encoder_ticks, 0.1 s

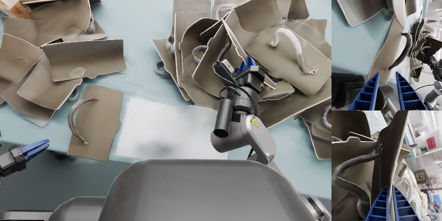R joints -7 -25 27 -122 35 68 -95, 472 -253 203, 89 -25 -37, 20 -52 83, 8. L joints 22 59 -2 -62 -35 -73 -52, 210 408 82, 54 -69 -48, 30 -38 88, 32. Camera 130 1 893, 25 0 -97, 2 -100 0
1973,1760,2360,658,2446,2817,972,8,2300,2724,2031,1338,1651,1220,1455,32

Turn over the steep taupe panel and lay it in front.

1941,1765,2350,567,2415,2911,905,0,2300,2724,2031,1338,1651,1220,1455,33
